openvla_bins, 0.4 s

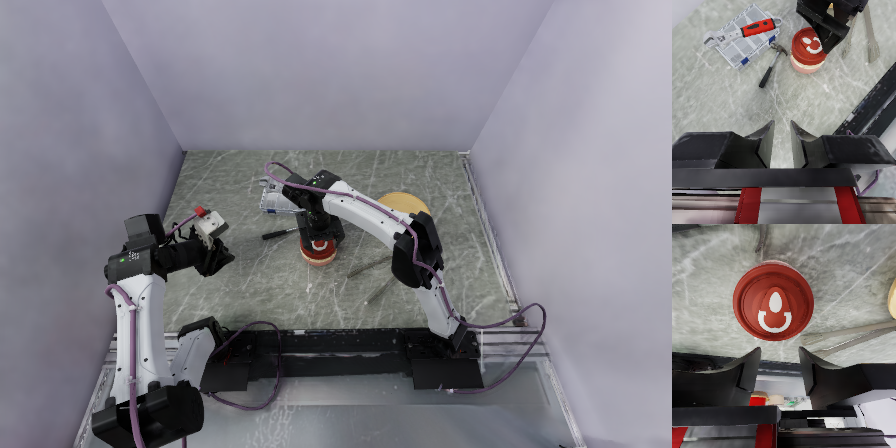R -37 63 831, -3 42 91, 97 -22 13, 61. L -273 74 728, 58 -17 79, 68 63 -37, 24. Camera 857, 2 -52 -85

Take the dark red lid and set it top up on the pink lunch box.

127 129 124 130 126 127 176 128 128 128 128 128 128 73
